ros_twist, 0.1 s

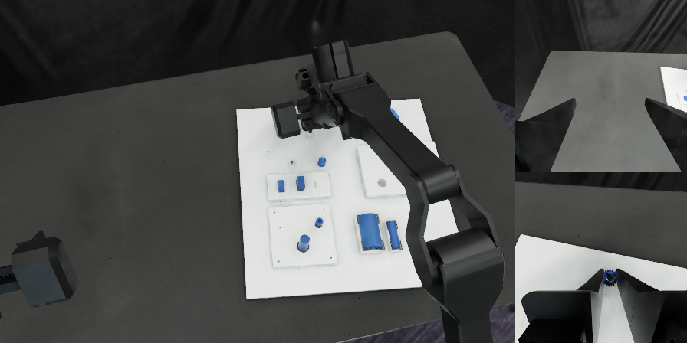R 605 -225 38, 57 2 -82, 3 -100 0, 12. L 357 241 291, 77 -2 -64, -1 -100 2, 86. Camera 152 -6 749, 44 -10 -89, -25 -97 -1

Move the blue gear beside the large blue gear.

right_twist: {linear: {x: 0.000, y: 0.001, z: -0.019}, angular: {x: 0.00, y: 0.00, z: 0.00}}
right_gripper: {position: 0.007}
left_twist: {linear: {x: 0.000, y: 0.000, z: 0.000}, angular: {x: 0.00, y: 0.00, z: 0.00}}
left_gripper: {position: 0.086}
